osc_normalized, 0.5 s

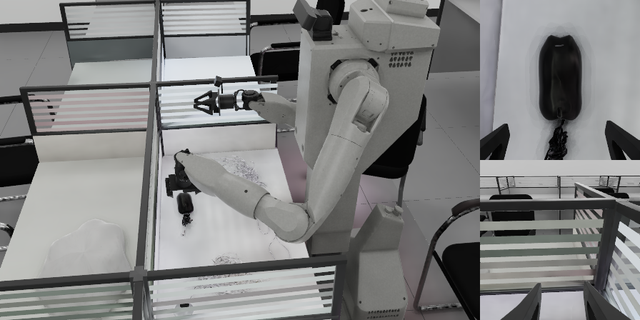R 497 -247 306, 100 -4 -4, -4 -100 -1, 36. L 561 38 91, 4 -39 -92, -99 -10 0, 82. Camera 499 1588 1290, -8 -82 -56, -100 9 0

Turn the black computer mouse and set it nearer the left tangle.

[0.000, 0.000, 0.000, 0.000, 0.000, 0.000, 0.21, -0.025, -0.136, -0.206, -0.010, 0.006, 0.008, -0.85]
